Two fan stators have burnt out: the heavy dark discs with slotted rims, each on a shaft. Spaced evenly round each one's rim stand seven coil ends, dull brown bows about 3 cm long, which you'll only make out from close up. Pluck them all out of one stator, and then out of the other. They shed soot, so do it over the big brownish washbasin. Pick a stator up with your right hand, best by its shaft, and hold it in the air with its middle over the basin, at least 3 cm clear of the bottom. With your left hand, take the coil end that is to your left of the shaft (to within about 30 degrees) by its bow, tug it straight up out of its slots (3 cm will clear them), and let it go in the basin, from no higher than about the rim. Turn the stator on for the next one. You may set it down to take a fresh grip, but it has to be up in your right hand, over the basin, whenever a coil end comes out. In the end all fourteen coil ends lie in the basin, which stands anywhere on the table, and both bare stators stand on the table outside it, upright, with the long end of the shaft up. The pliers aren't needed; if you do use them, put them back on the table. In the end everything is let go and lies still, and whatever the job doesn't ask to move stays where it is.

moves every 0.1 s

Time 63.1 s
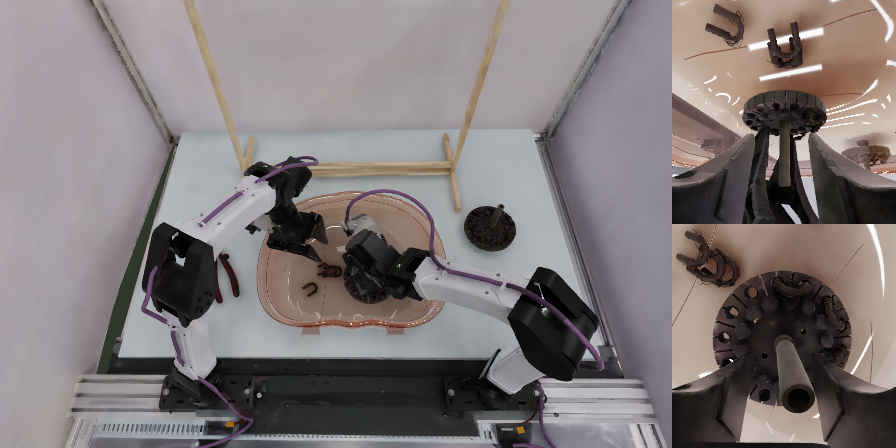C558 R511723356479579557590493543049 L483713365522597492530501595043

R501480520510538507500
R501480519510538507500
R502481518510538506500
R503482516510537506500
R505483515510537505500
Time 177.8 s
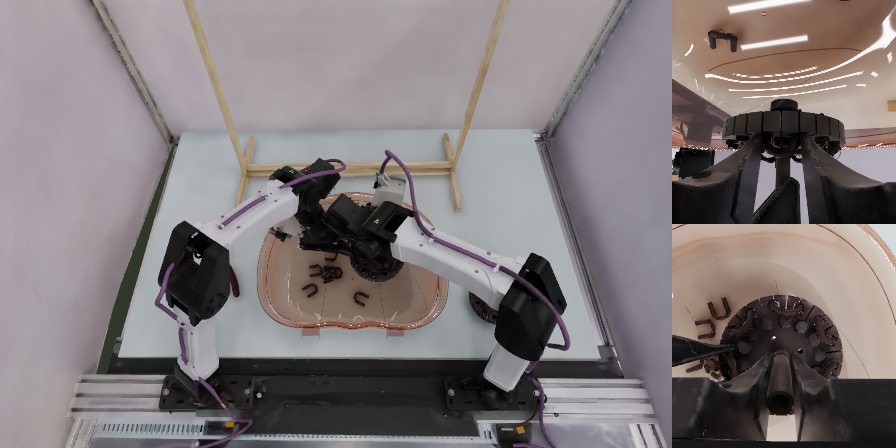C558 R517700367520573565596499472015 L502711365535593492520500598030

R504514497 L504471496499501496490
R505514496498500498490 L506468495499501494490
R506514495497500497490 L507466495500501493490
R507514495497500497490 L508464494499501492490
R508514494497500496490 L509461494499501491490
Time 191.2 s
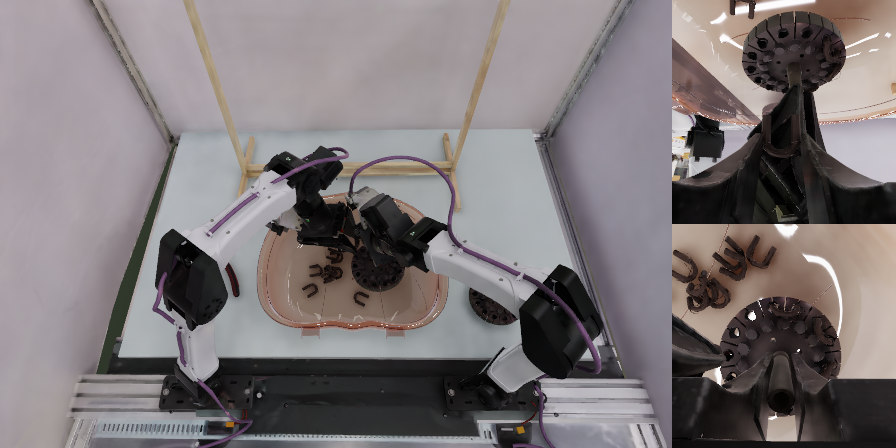C558 R514712366470580552583495555015 L503698361534594491521502598031

R489472502506499509490 L495515507501499503490
R490474502505500509490 L494514508502499504490
R490480502504494507490 L480517510502499507490
R490488501502489505490 L466517513503499509490
R491495500501484503490 L454518516503499510490
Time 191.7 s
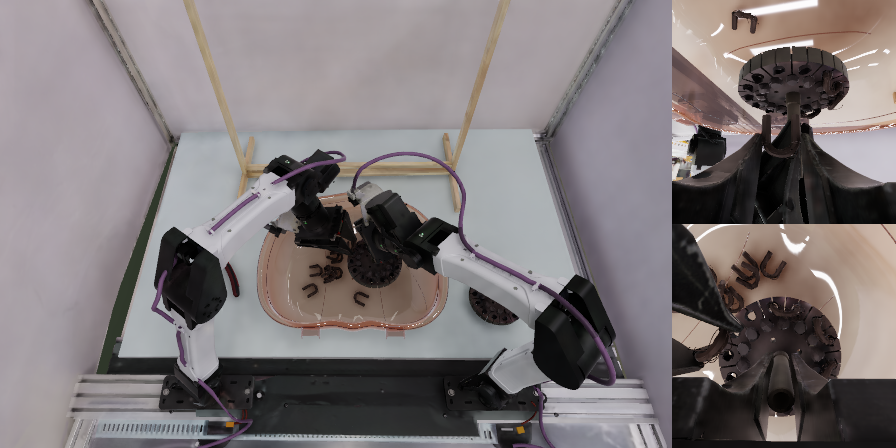C558 R512706365462576553581499559015 L499703362531594490521503598031

R493498499501481502490 L452523515503499509490
R496498499501481501490 L457526512504500508490
R496498499502480501490 L462531509504501507490
R496499498502483501490 L474524508504501505490
R494500495501479501490 L484513509504501503490
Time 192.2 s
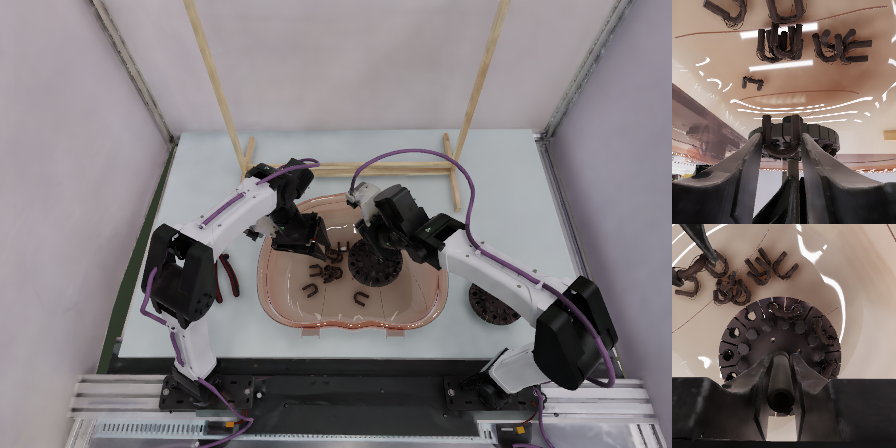C558 R512705365453575546569499572015 L485713365525596490520504598031

R493501492500475502490 L492503508505500502490
R493501490499470502490 L495499506504500502490
R494502489499468501490 L494500504503499503490
R494502486498466501490 L494500503502499503514
R492503484497465501490 L494500503501499503514
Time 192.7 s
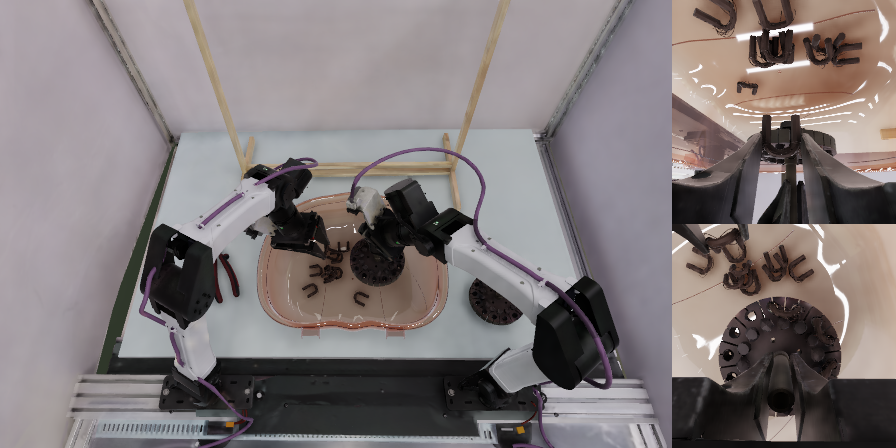C558 R513704364442574534548497588015 L485713366525597493521501598036

R490502483496464502490 L498499500501500502513
R488504483495463502490 L503497498
R488508482493462502490 L508496496500501500500
R490512480492462501490 L511495494499502499500
R492515476490462501490 L513494494499502499500
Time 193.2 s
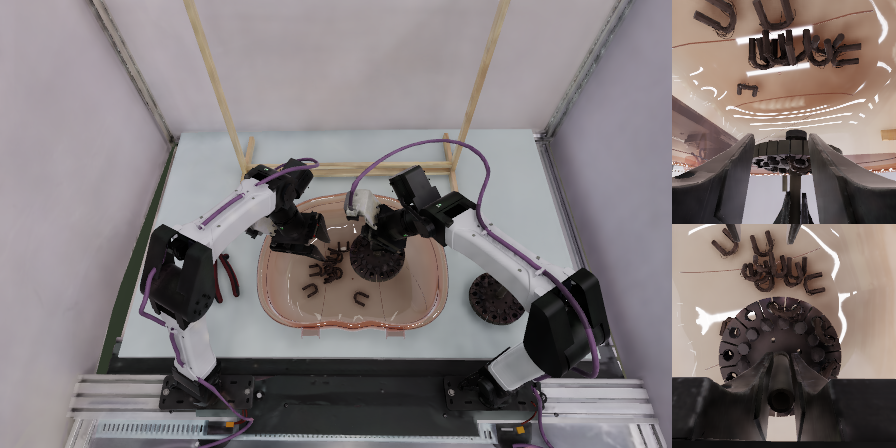C558 R512702363435574517516492598015 L485713366524597494522501598043

R493515473489462501490 L515493493499502498500
R493514470487462502490 L517492494499502497500
R493512468486461503490 L517492494498502497500
R495511465485462503490 L518492494498502497500
R496511462483462503490 L518492494498502497500
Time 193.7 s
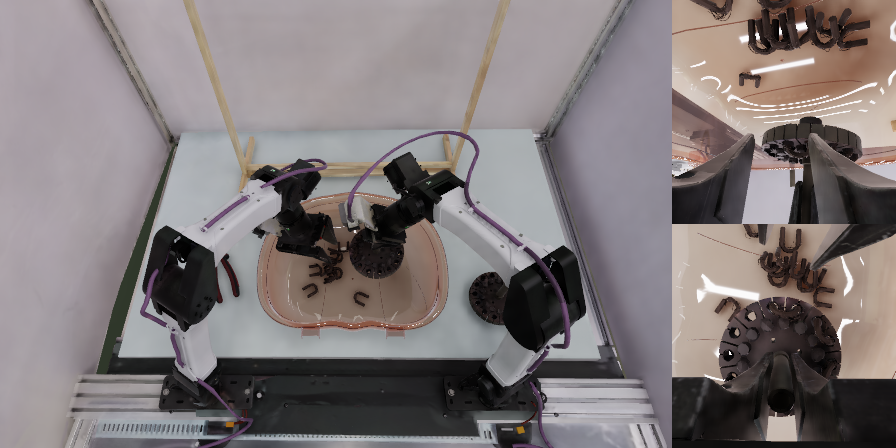C558 R511702363437577496479488597015 L489711364526596494526499596043

R497511462481471503490 L514495494497501498500
R498511459479473503490 L513497493496500498500
R500511457478475503490 L513497494496500498500
R500509456477476503490 L513497494496500498500
R500509456476476503490 L514497494496500498500
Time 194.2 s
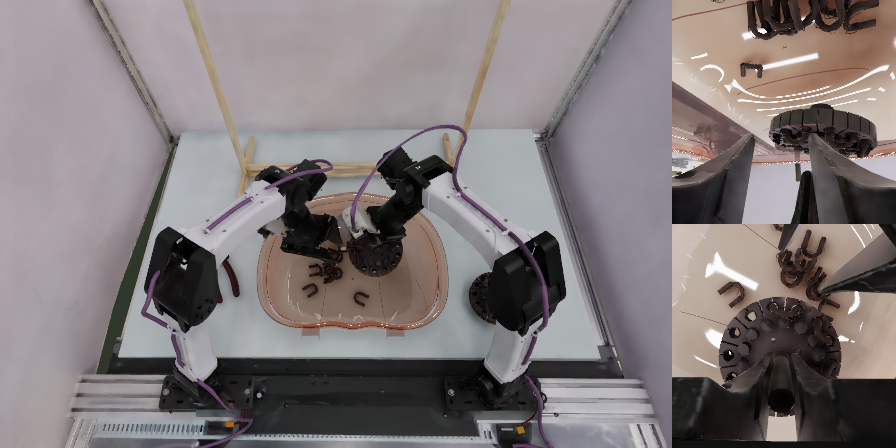C558 R511703363443580482453486587015 L492710362527596494529498596043

R500508455475476503490 L515497495496500498500
R501508454474477502490 L514498495496500498500
R501507453473483502490 L512499496496499498500
R502506452472489502490 L509502496496499499500
R503505452472493501490 L507503497496498500500
